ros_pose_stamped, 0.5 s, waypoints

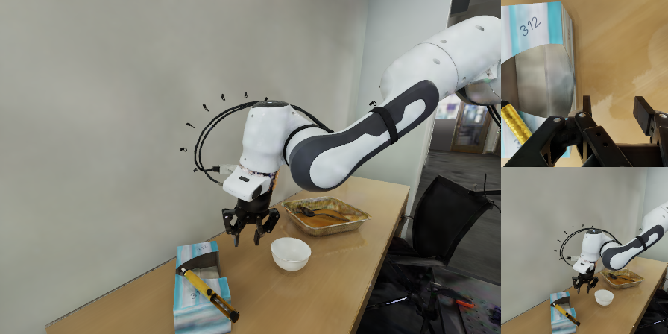R 658 275 166, 23 -9 -97, -68 -73 -9, 50. Camera 380 676 475, 54 -81 -23, -83 -56 1
pose: {position: {x: 0.6582, y: 0.2749, z: 0.1656}, orientation: {x: -0.922, y: 0.366, z: -0.125, w: 0.000}}
gripper: {position: 0.0497}

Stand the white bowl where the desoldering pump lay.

pose: {position: {x: 0.5640, y: 0.1190, z: 0.1556}, orientation: {x: -0.737, y: 0.663, z: -0.100, w: 0.084}}
gripper: {position: 0.0502}
